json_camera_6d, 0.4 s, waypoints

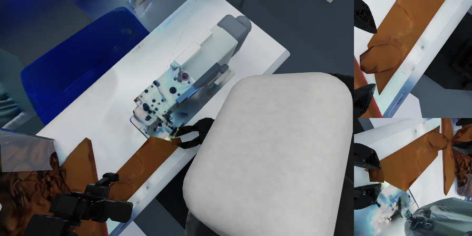R 5 87 833, -77 29 57, -21 -96 21, 26. L -221 272 751, 14 24 96, -19 96 -21, 92. Camera 872, 0 -21 -98
{"right": {"position": [0.005, 0.087, 0.833], "rotation": [-0.606, -0.045, -0.795, -0.206, -0.955, 0.211], "gripper": 0.026}, "left": {"position": [-0.221, 0.272, 0.751], "rotation": [0.973, 0.149, -0.175, -0.185, 0.960, -0.212], "gripper": 0.092}}

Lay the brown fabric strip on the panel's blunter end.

{"right": {"position": [-0.039, 0.116, 0.842], "rotation": [-0.601, -0.041, -0.798, -0.206, -0.957, 0.204], "gripper": 0.020}, "left": {"position": [-0.222, 0.272, 0.751], "rotation": [0.973, 0.151, -0.174, -0.187, 0.959, -0.212], "gripper": 0.092}}
